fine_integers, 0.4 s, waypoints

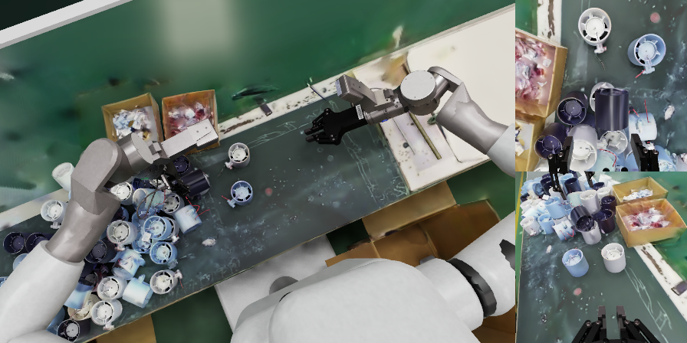R 369 -187 146, 16 84 -52, 93 -31 -21, 13. L 403 137 160, 3 -20 -98, -100 -9 -2, 70. Camera 152 48 983, 21 -9 -97, -40 -91 0
36878,-18717,14564,-18990,-12098,-8724,1289,40287,13721,15975,22197,-20302,2413,7020

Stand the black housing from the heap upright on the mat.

36860,-18693,14558,-18994,-12099,-8724,1213,39084,13063,11375,22736,-21193,-1895,7020
